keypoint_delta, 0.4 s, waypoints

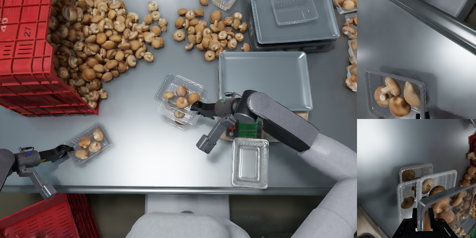R 36 876 277, -51 82 25, -74 -57 37, 19. L -457 1007 156, 48 82 31, -68 57 -46, 7. Camera 1037, -3 96 27, 100 3 0

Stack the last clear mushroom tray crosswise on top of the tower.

R505492498503502498497496501 L499490500504498501498503497
